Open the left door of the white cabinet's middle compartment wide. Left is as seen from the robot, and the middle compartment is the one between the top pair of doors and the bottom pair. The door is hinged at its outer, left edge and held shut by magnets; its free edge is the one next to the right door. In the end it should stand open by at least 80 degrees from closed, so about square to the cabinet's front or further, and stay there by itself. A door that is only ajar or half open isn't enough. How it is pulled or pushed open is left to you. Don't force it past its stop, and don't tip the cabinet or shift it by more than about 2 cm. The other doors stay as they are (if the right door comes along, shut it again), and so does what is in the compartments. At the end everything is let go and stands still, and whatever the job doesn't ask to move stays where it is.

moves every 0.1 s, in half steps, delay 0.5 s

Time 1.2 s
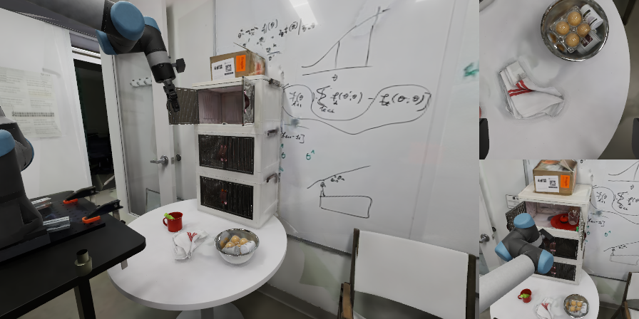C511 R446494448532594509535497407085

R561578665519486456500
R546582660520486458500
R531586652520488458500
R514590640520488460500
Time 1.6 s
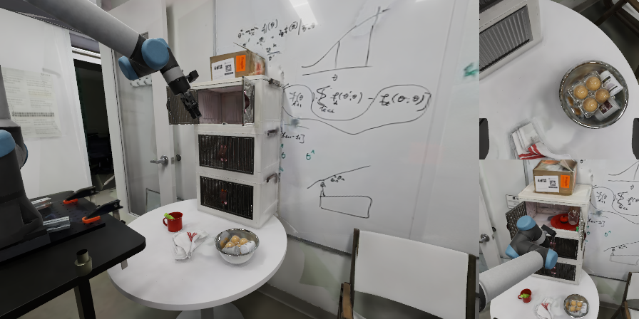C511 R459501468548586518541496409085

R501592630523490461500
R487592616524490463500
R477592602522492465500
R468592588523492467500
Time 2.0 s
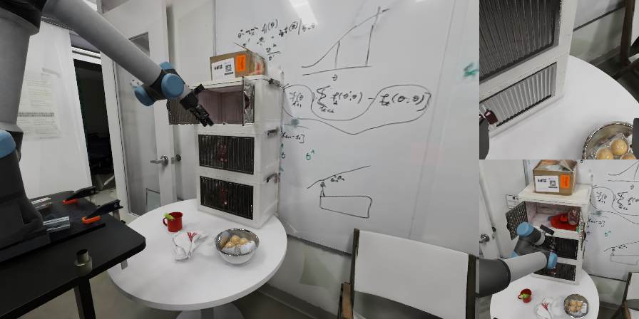C511 R467510487561575527546495411085

R462590576522494470500
R457586562520494472500
R454580551521494474500
R452574539518496477500
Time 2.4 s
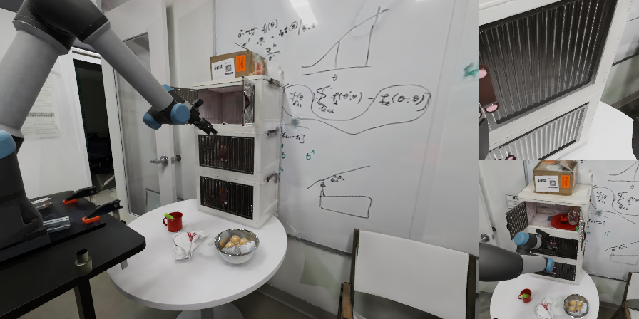C511 R467519501569563535549496413085

R453568530517496480500
R456560521515498482500
R461552515512498486500
R467542509511498488500
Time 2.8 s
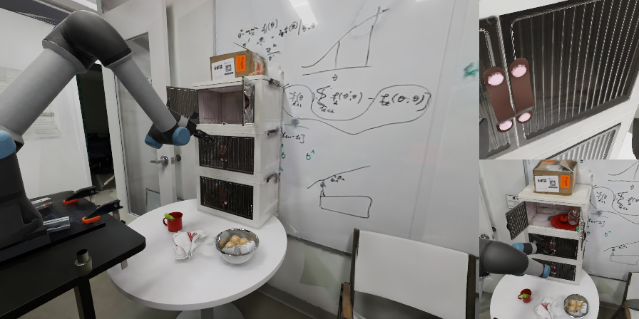C511 R463531512576548543551497414085

R477532506508498491500
R484522503504498494500
R490514501
R494508500
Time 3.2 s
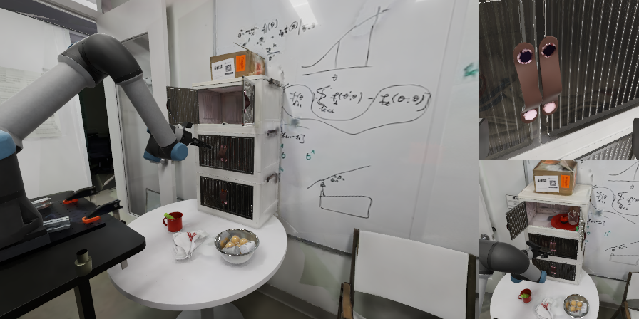C511 R458538515579539548552499414085

R496506499
R496504499
R497504499
R497504499
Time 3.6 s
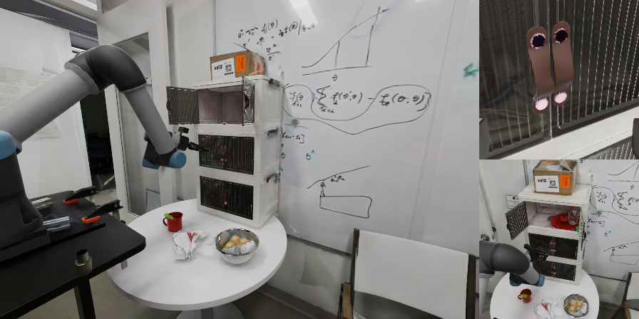C511 R455541516580535549552500415085

hold
hold
hold
hold
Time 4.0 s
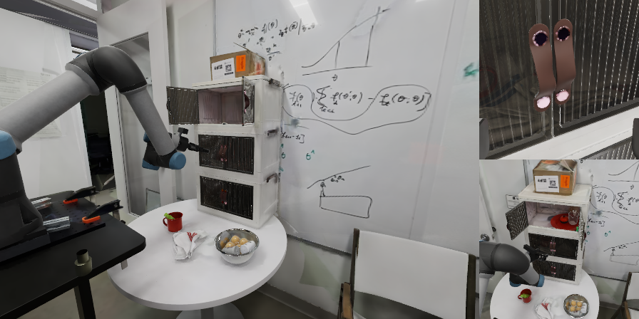C511 R455542516580534550553500415085

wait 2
R508504510504504494460
R514508518506508487460
R519512527511512482460
R516510524509510482490
R519510527510512480460
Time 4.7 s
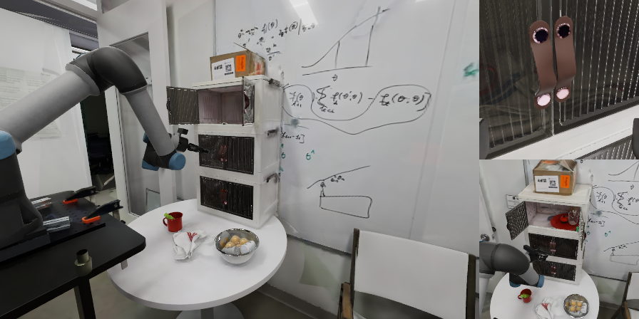C511 R455542516580534550553500415085

R522512529511512477465
R525512532513514475479
R524512528513512477482
R526510527513514475487
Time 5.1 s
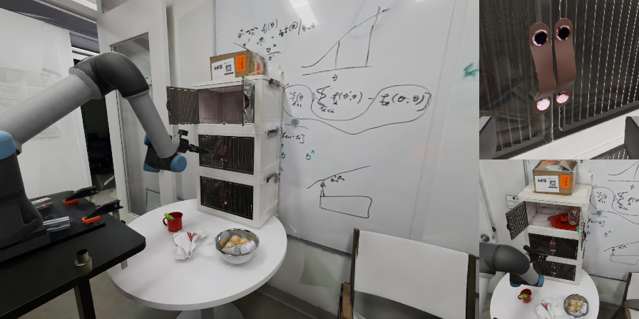C511 R456544518583529548550499413062

R526510527515514474500
R526508527515514474500
R525508525513514475500
R521506518510510480500
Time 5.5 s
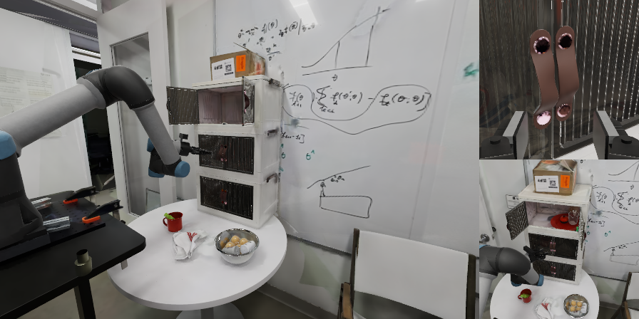C511 R459545521588519544545499411031

R520506517508506485500
R520504515504504492500
R520504515
R520504515
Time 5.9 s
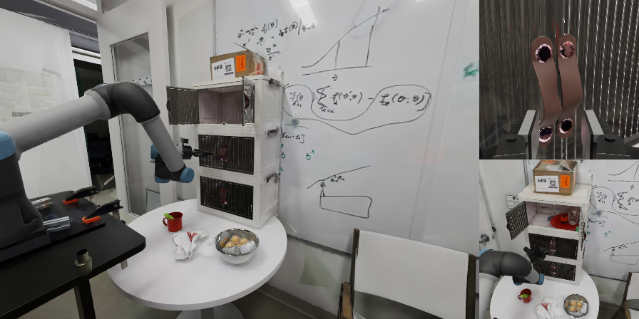C511 R462547525591507540540499408027

R520504515
R516504511
R518504509
R518504509
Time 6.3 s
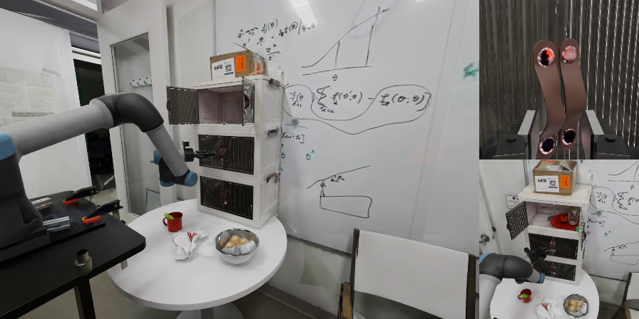C511 R464547527593501538538500407027

R518504509
R518504509
R515504508
R515502508
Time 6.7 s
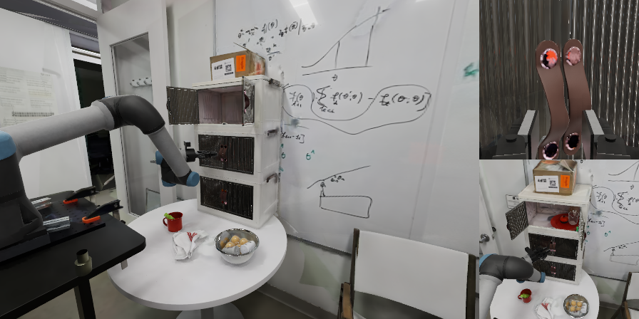C511 R466547528593500537537500407027

R513502506
R513502506
R513502506
R513504506
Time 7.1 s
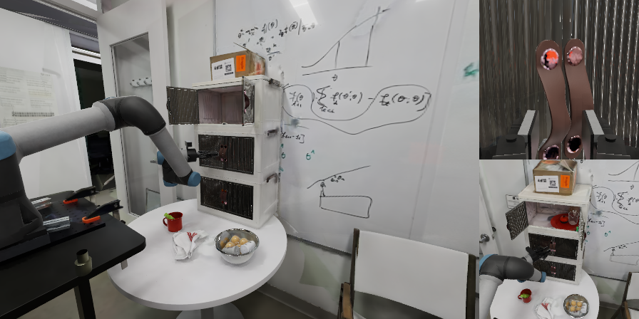C511 R467548529593500537537500407027

R512504504
R512504504
R512502504
R512502504
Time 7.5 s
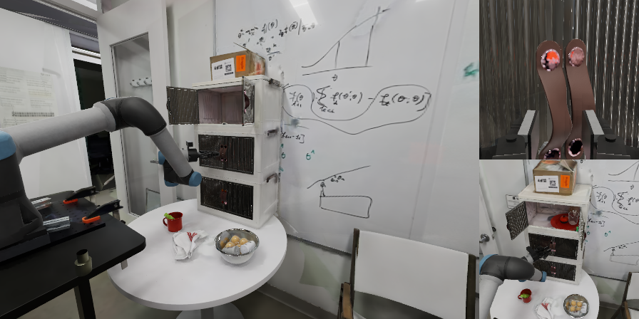C511 R468548529593500537537500407027

R512502504
R510502505
R510502505
R510502505500500500493
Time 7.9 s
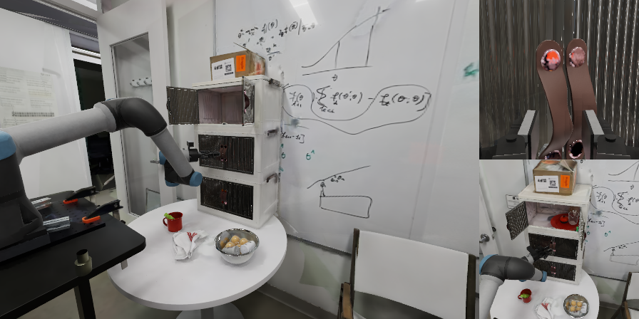C511 R469548530593500537537500407027

R510502505500500500493
R508502506500500500473
R508502504498500501473
R505502503498500501476
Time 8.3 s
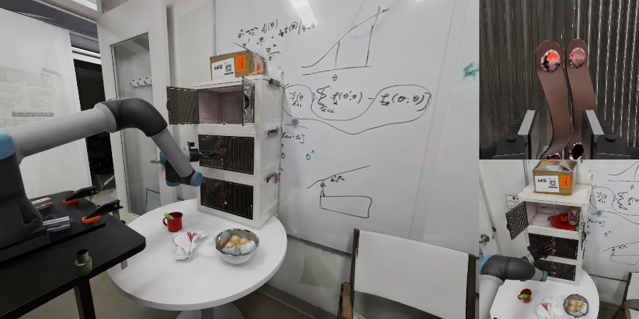C511 R470548530593500537537500407027

R505502503498500501480
R505502503498500501488
R502500499498500501490
R503500501498500501490
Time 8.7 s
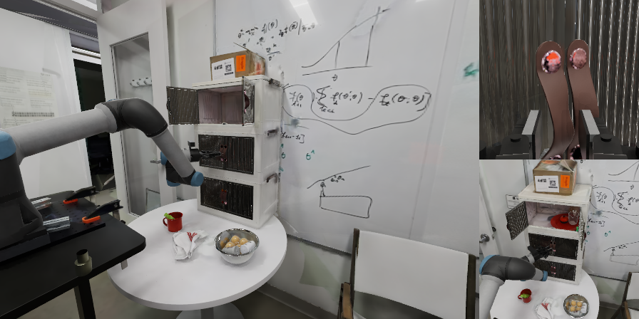C511 R471548531593500537537501407020

R502500499498500501490
hold
hold
hold
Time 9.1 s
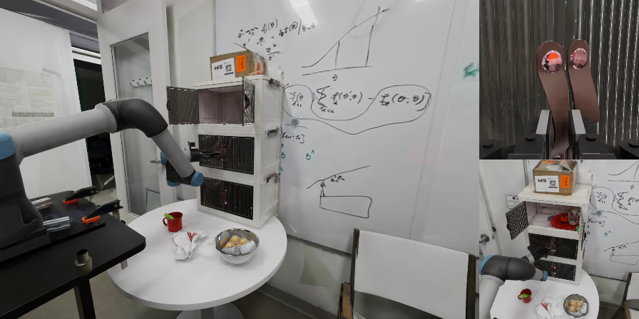C511 R471548531593500537537500407011

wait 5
R499500498
R498500494500502500490
R492500488500506500490
R487500481500510500490
R481500473500514500490
R474500466500518500490
R472500467500518500490
R470500466500518500490
R468500466500518500490
R467500464500520500490
R463500466500520500490
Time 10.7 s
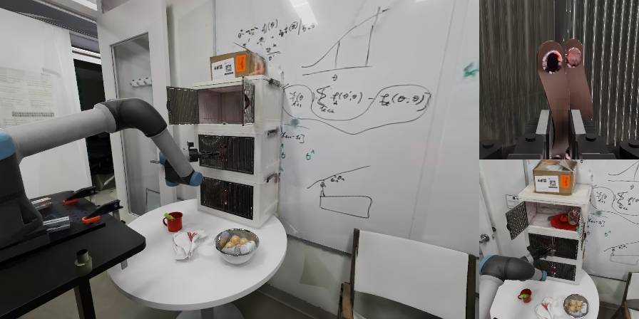C511 R469548529594500533533500406011

R463500464500520500490
R464500468500520500490
R465500469500518500490
R467500471500518500490
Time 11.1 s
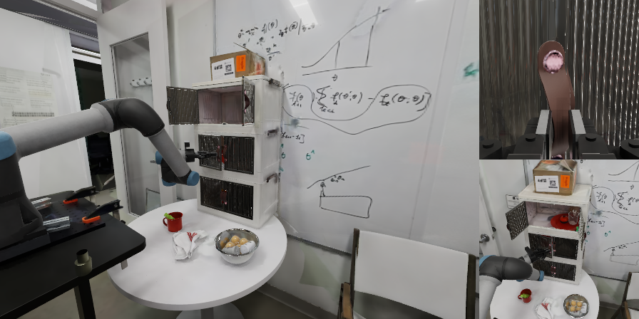C511 R465548525596500526526500404011

R474500477501514502490
R481500481501512502490
R484500484501494502520
R486500483500474500520
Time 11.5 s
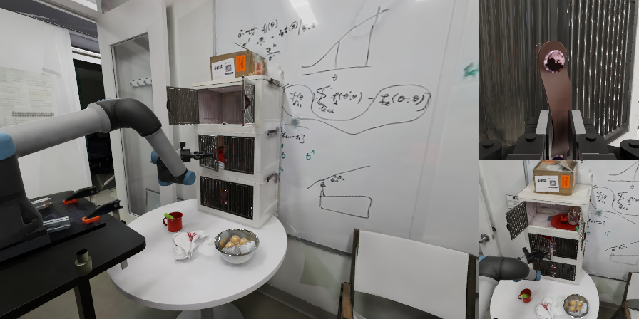C511 R460548521598500519519500402011

R493500485500458500535
R498500486500446500535
R503500491500440500540
R507494496502436499533
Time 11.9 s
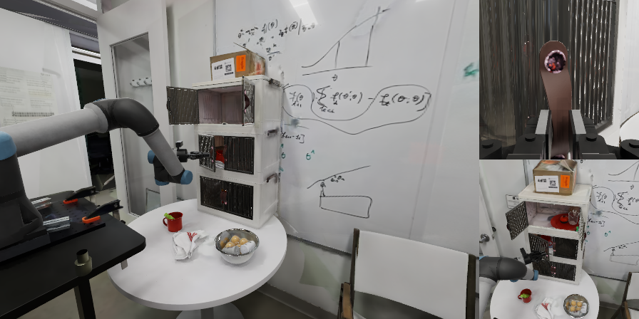C511 R457548519599500515515500401011

R512490504502434499538
R516488510502434499531
R516488518502434499534
R516486524502434499527
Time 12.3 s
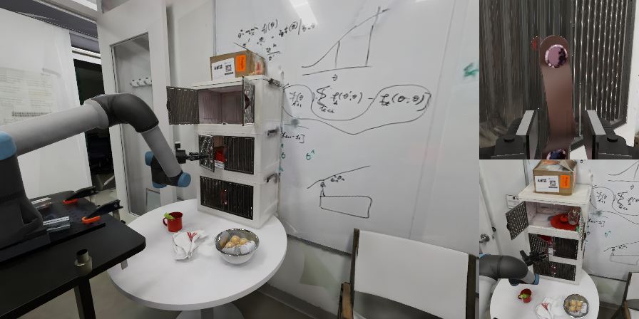C511 R456549518595501532532499405038

R511486528502434499516
R507486529502434499508
R504486532502434499500
R501486535504434499500
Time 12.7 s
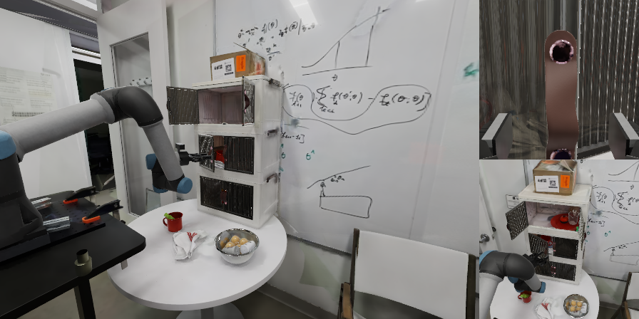C511 R458549519582501557557499418069

R497486537504434499500
R498486539504434499500
R487492525502446499500
R476496510500456500500
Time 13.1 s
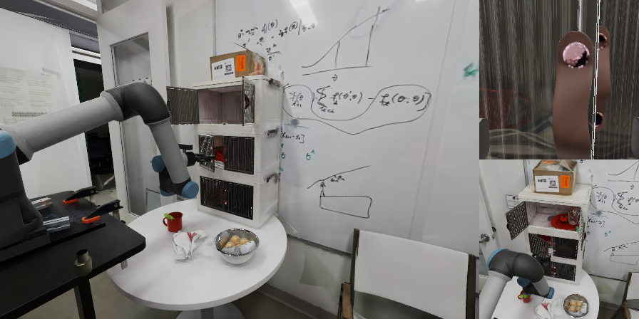C511 R459549523564502577577500436085

R467498496500468500500
R463500489500476500500
R461498483500484500500
R462496479500488500500
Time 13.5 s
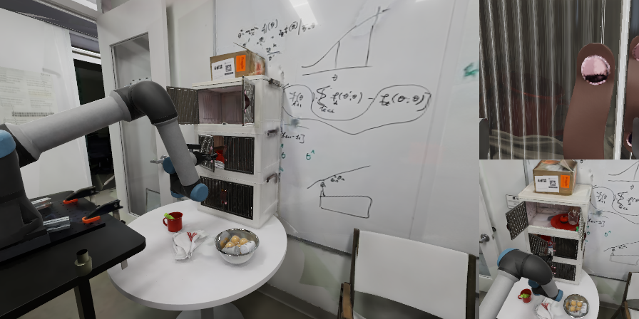C511 R459548527540500591591500460085

R461492477500492500500
R460490475
R466488480
R464488480
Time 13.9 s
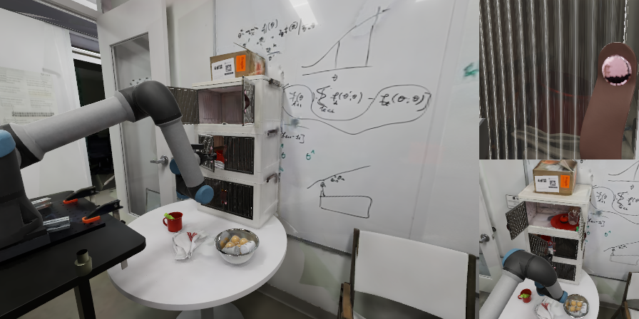C511 R455549527528501596596500472085

R463488483501502497500
R458488482
R456488483503506497500
R457488485503506497500
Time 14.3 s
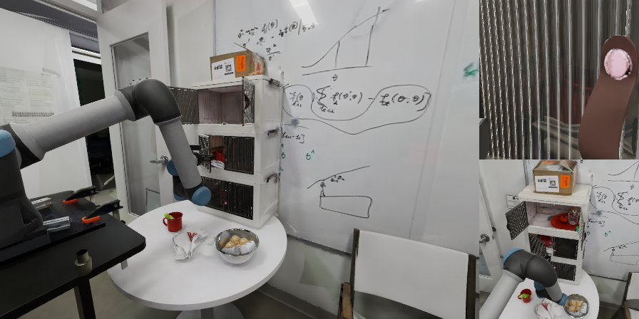C511 R450549524525501597597501475085

R455488485503506497500
R454488488501506497500
R452488488502506499500
R453488490502508499500
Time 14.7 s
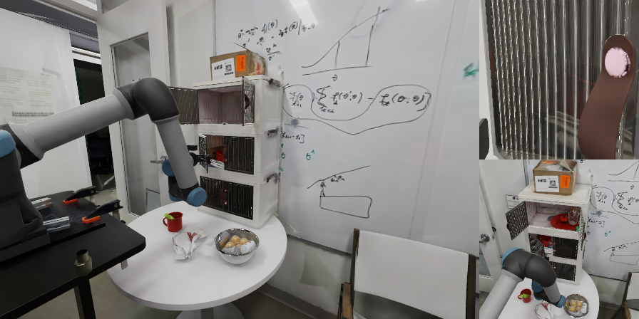C511 R446549522526501597597501474085

R453486490502508499500
R453486492502508499500
R452486495501506497500
R453488497501506497500
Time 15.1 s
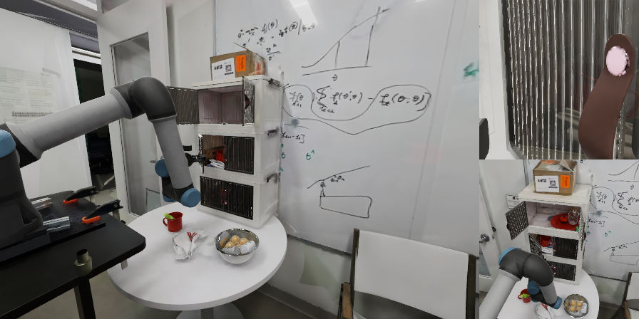C511 R440549520528501596596500472085

R451488497501506497500
R453488498501506497500
R451488499502506499500
R452488501502506499500
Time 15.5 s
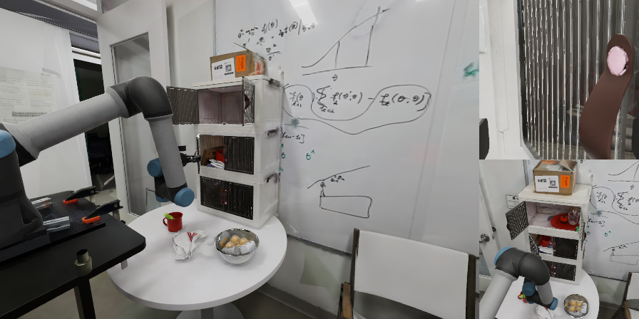C511 R435549519531501595595501469085

R451488504504508499500
R451488505504508499500
R453488505504508499500
R454488507502506499500
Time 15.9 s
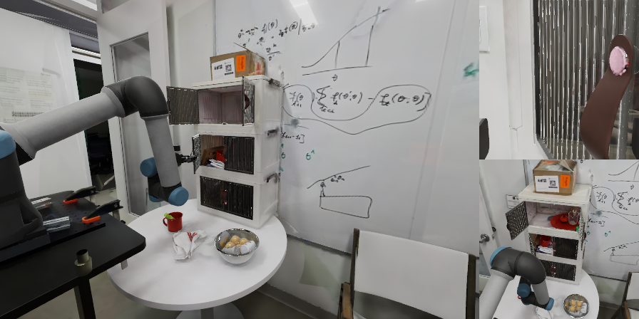C511 R429549519534501594594500466085

R453490509502506499500
R453490511502506499500
R451490512502506499500
R458490512502506499500
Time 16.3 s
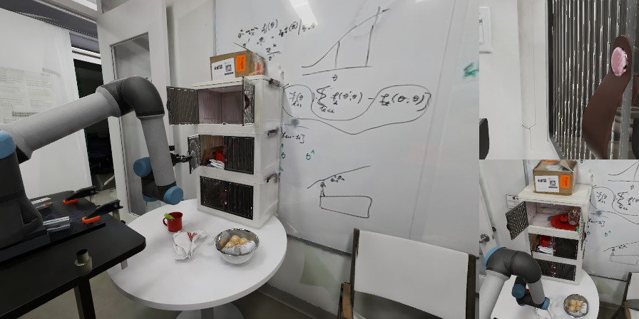C511 R424549519537501593593500463085

R458490514502506499500
R459490516502506499500
R458490518502506499500
R459492518502506499500
